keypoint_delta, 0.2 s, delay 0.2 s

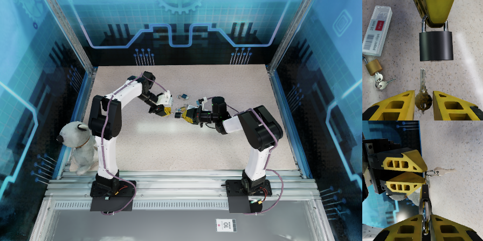R 9 835 514, -96 22 18, 21 98 -7, 4. L -72 847 547, 68 72 -15, -21 -1 -98, 16. Camera 946, -1 86 51, 100 1 0

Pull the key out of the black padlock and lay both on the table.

R503503499501508504500499504 L498507501507496511500497480
